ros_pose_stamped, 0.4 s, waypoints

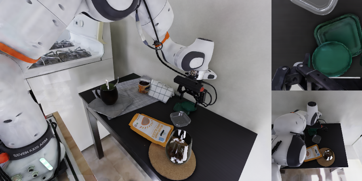R 690 -161 45, -1 0 -100, 2 100 0, 89. Camera 71 -422 511, 55 64 -54, 76 -65 1
pose: {position: {x: 0.6896, y: -0.1611, z: 0.0448}, orientation: {x: -0.009, y: -1.000, z: 0.001, w: 0.003}}
gripper: {position: 0.0894}

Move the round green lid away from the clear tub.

pose: {position: {x: 0.6898, y: -0.1602, z: 0.0082}, orientation: {x: -0.005, y: -1.000, z: 0.000, w: 0.002}}
